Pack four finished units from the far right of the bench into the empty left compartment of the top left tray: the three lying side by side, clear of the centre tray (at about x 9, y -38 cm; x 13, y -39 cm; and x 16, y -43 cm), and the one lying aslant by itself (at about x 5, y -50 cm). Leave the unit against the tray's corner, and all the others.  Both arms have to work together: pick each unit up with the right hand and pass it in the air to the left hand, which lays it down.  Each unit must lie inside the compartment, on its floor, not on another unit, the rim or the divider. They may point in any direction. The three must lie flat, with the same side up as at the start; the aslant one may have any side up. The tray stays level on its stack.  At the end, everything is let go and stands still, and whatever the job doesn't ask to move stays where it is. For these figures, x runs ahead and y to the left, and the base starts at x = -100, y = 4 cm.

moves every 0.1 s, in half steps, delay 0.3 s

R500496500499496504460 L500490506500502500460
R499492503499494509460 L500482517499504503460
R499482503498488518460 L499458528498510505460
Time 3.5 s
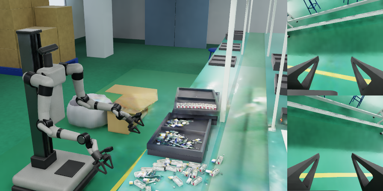C520 R445763647564566462468478408089e339709696 L493761781576564489468522408089e378709810

R503468501497482520480 L499446540498514505480
R502468495495484517500 L502454542501508502500
R500472494495486517500 L499458539501510504500
R498478501497484520500 L493454534498514507500
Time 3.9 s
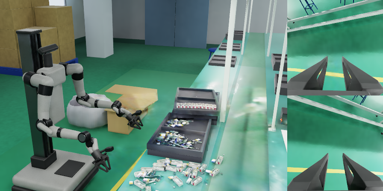C520 R444762648559573466477475406034e339706692 L493753784573566482461519410034e378708815

R498476501496484518500 L499446540499512504500
R502466493494484519500 L502444548499510504500
R499468496495484521500 L499444539498514507500
R499472496496486518500 L504442541499512504500
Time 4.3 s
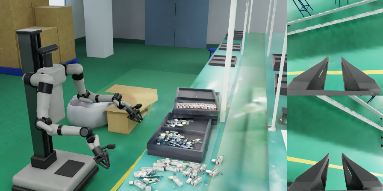C520 R443757648553580470491470405034e341701685 L493744791569568476453518413034e379705825

R497472492495486521500 L504440541499512504500
R496472495495484523500 L499438539498514505500
R497470492497486520500 L501440540499512503500
R495468487495486521500 L503440539499512503500
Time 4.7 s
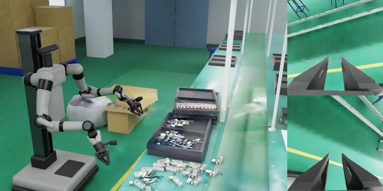C520 R443751648544586473506467406034e344693678 L492734797563571468444513418034e381699834

R493470492495484523500 L501440538498514505500
R495470491496486518500 L501440540499512504500
R495464487496486518500 L502438542499510503500
R490468491497484522500 L498442543498510505500
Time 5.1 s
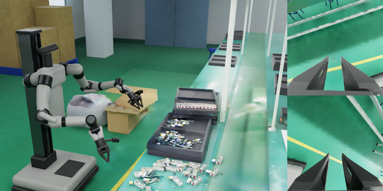C520 R442746649533591476522468408034e348682672 L492722804557572460436509424034e382691841

R492468490497484520500 L498446543499508504500
R495460485495484517500 L497450546499506503500
R493460487496482518500 L495446546497506503500
R494464489498484518500 L496450548
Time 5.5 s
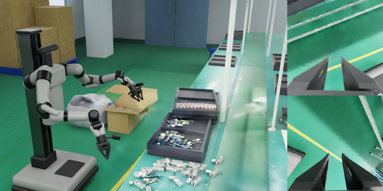C520 R441741648523595478537470412034e352670668 L492710811552573455430506429034e383683848

R494454489498480520500 L490450555498502501500
R488446489500474523500 L485440565494502502500
R484432484500472523500 L483436578496496499500
R482422479502472523500 L482438574496494499500
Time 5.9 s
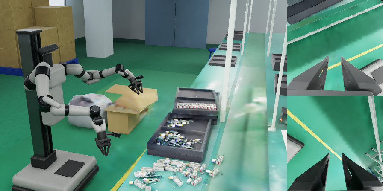C520 R438734647512597479552476418034e355658666 L491698819549572451427504432034e383677852

R471416478507472519500 L475448574494490500500
R462410475510470516500 L473450580493486498500
R455418474513476508500 L474460571495484498500
R459430480517484500500 L478472559496484499500
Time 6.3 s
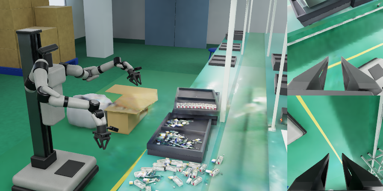C520 R434721645500599483571488431034e352644665 L487684833552570450429503430034e380674856

R458440483521486499500 L479476554496484499500
R471464489513492500500 L487484541497488499500
R472462487513496495500 L484484544497486497500
R468458494522494490500 L477478555494484496500
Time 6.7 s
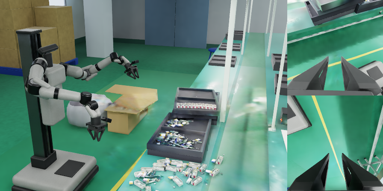C520 R425706640499600494581497441034e342632661 L483675846559566454437502422034e376674857

R461454486521494488500 L477470561496482495500
R460466478518500490500 L480480552495484498500
R469480490516500492500 L483488542496486499500
R476484493514498493500 L486488539497488497500
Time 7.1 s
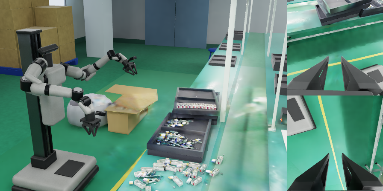C520 R421697638506600506583498444034e334628660 L480670853565564458444502417034e374674857

R486486496511498494500 L488490532497490499500
R489490498509498495500 L488492527496492499500
R489492498507500495500 L489494523497492499500
R493498498 L493498517
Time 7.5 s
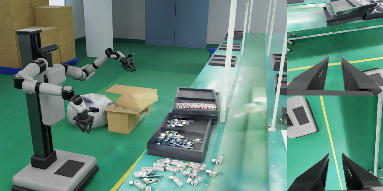C520 R416693636511598516583500444034e326625659 L477666860568562461450501414034e373675858

R496496499503500497500 L493498517
R496494501507498495500 L492498520498494501500
R493490498507498495500 L491494522497494499500
R492492496505500496500 L491494522497494499500
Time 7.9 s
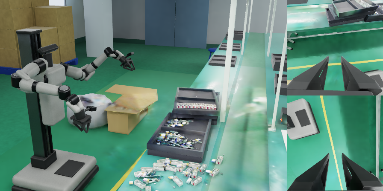C520 R414692636512597519583500444034e324624660 L477665861569561462451501413034e372675858

R495496498 L493498517
L496502512
L496502508
L496502508
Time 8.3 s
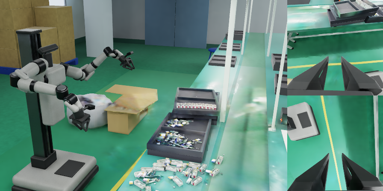C520 R413690636515597522583500444034e323623660 L476664864571560463453500412034e372675858

L496502508
L498502505
hold
hold
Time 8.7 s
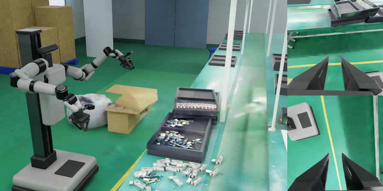C520 R413690636515596522583500444034e323623660 L476664865571560463454500411034e372675858

hold
B504498501
B509495502
B513492502
B516490503
B517490503
B517490503
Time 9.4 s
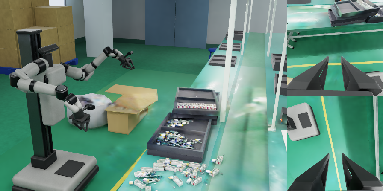C520 R414690635515596522583500444034e324623658 L476664864571560464454500411034e373675857

B517490503
B516490503
B516490503
B516490503
